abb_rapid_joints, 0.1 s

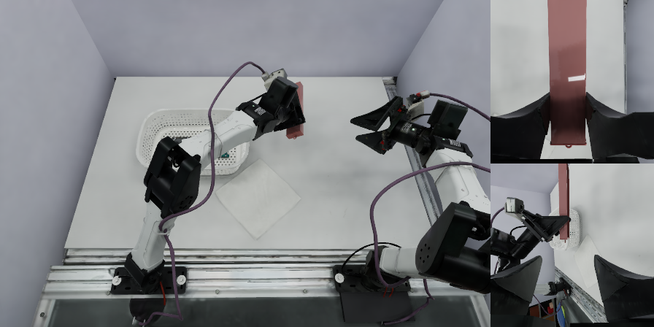R joints -21 78 55 -15 -56 39, 353 -274 228, 71 62 -35, -4 -46 -89, 79. L joints -43 125 109 -21 -7 -48, 440 -115 161, 66 -45 -60, -8 -83 55, 46. Camera -114 43 856, 50 -1 -87, -1 -100 0
T_ROB_R: MoveAbsJ [-21.1,78.3,55.5,-14.8,-56.0,39.0], vmax, fine, tool0;
T_ROB_R: g_MoveTo 78.9;
T_ROB_L: MoveAbsJ [-43.2,125.2,108.8,-20.8,-7.4,-48.1], vmax, fine, tool0;
T_ROB_L: g_MoveTo 46.4;

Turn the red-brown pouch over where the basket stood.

T_ROB_R: MoveAbsJ [-21.7,74.6,61.7,-34.8,-47.8,20.7], vmax, fine, tool0;
T_ROB_R: g_MoveTo 79.7;
T_ROB_L: MoveAbsJ [-44.1,135.9,121.7,-33.0,-17.8,-39.3], vmax, fine, tool0;
T_ROB_L: g_MoveTo 1.0;
